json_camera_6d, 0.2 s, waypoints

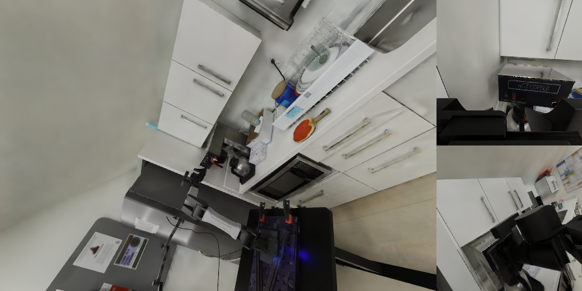R -116 220 1271, 14 -60 79, 39 -70 -60, 74. Camera 596, -89 -41 -17
{"arm": {"position": [-0.116, 0.220, 1.271], "rotation": [-0.907, -0.398, -0.136, 0.395, -0.696, -0.600], "gripper": 0.074}}

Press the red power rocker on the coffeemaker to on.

{"arm": {"position": [-0.132, 0.217, 1.250], "rotation": [-0.903, -0.392, -0.177, 0.412, -0.668, -0.620], "gripper": 0.074}}
